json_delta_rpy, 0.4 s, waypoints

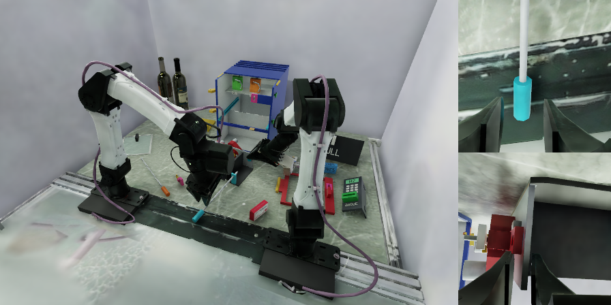R 318 -73 56, 6 55 -83, -100 2 -6, 9. L 32 -2 74, 34 -4 -94, -19 -98 -2, 26. Camera -447 -266 627, 77 29 -58, 35 -94 0

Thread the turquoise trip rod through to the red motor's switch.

{"right": {"position": {"x": 1.9, "y": -2.2, "z": -6.6}, "rotation": {"roll": -1.5, "pitch": 0.0, "yaw": 0.1}, "grip": 0.08}, "left": {"position": {"x": 10.9, "y": 2.6, "z": -21.4}, "rotation": {"roll": -4.2, "pitch": 1.6, "yaw": -2.8}, "grip": 0.23}}
